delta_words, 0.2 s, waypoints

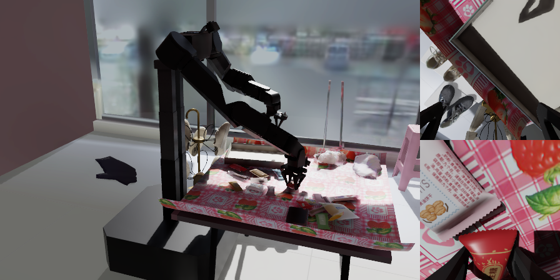R 372 766 1497, 0 100 1, 63 0 -77, 44. L 332 634 1918, 0 100 1, -81 0 -58, 99. Base. Camera 778, 0 34 94, 100 0 0

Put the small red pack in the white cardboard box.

R near 3 tipaway 0 close 9 L right 0 close 1 B500500500
